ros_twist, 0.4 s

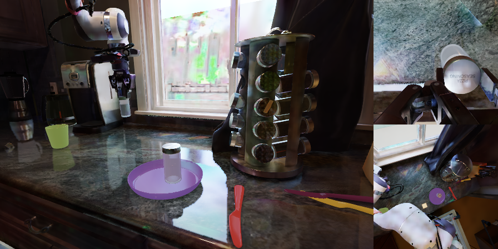R 658 240 183, 0 -1 -100, 5 100 -1, 44. Camera -36 -393 252, 88 41 -23, 42 -91 -3

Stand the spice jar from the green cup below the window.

twist: {linear: {x: 0.039, y: -0.024, z: -0.094}, angular: {x: 0.00, y: 0.00, z: 0.00}}
gripper: {position: 0.004}
